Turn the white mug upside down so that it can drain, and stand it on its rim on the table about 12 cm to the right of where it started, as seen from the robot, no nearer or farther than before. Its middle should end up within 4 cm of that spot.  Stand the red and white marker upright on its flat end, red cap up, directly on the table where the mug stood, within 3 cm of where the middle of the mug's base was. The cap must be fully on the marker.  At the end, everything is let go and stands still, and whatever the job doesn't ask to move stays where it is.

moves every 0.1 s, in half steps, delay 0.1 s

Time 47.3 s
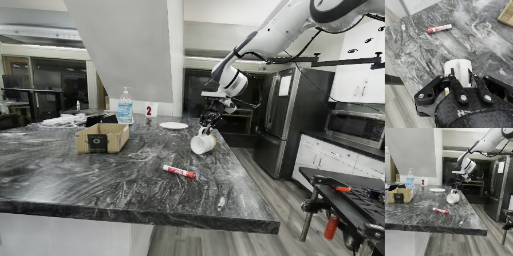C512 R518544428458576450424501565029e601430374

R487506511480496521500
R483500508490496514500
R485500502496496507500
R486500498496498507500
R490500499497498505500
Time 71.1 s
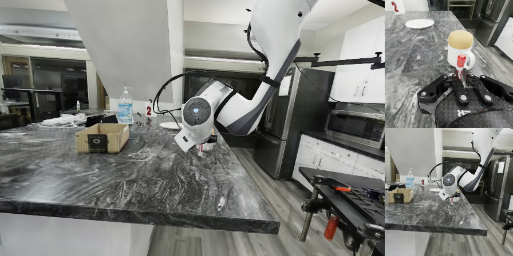C512 R514550417513547587599499486016e577429330

R499492498
R501494496
R503496497
R503496497
R503496497
R503496497
R503496497
R503496497
R503498497
R505500497
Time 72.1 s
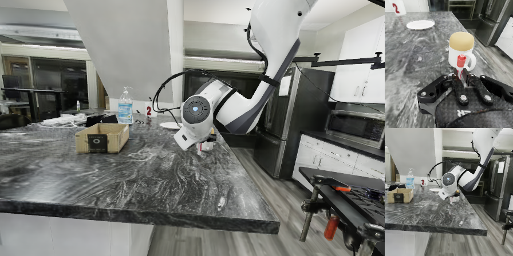C512 R514549418512547588599500486016e577429330

R505500497
R505500497
R505500497
R503500497
hold
hold
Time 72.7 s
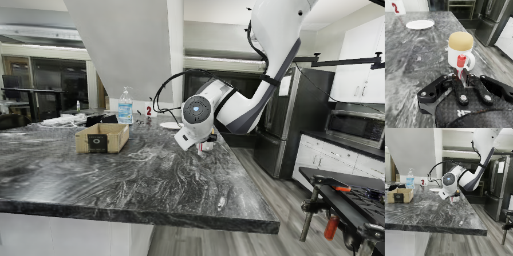C512 R514549417512547588599500486016e577428330

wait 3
R500508500
R500518500
R500518500
R498516501
R497514503499500502529
R497512505499500502529
R497512505499500502528
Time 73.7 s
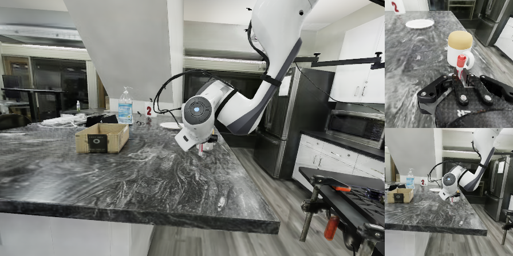C512 R515550417513547587599499486020e577428330

R497512505499500502520
R497512505499500502511
R495512505
R495510505
R493506504
